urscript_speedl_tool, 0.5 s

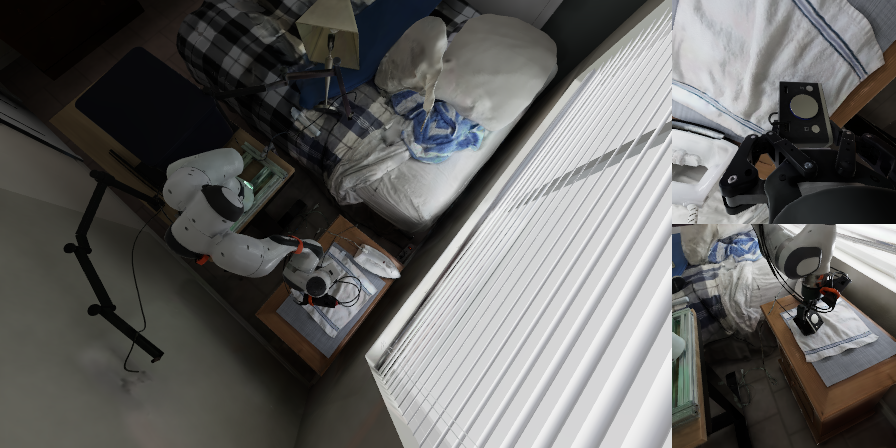R -66 1270 57, 1 99 15, -99 -1 13, 76. Camera 1624, 0 97 24, 100 0 0

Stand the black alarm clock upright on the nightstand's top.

speedl(in_tool([0.007, 0.000, 0.017, -0.01, 0.62, 0.04]), a=5)
rq_move(152)
